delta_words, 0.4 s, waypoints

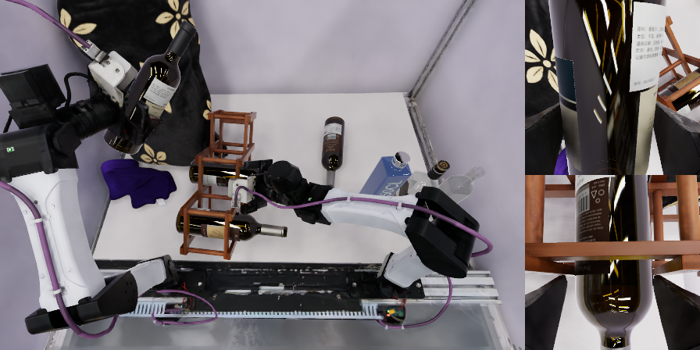R -65 692 378, -80 40 45, 10 -66 75, 83. L -266 427 408, 48 36 80, 76 27 -59, 75. Camera 853, -3 87 49, 100 3 0

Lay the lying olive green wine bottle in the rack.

R right 60 up 8 near 26 tipnear 7 cw 12 open 1 L right 0 cw 1 close 41
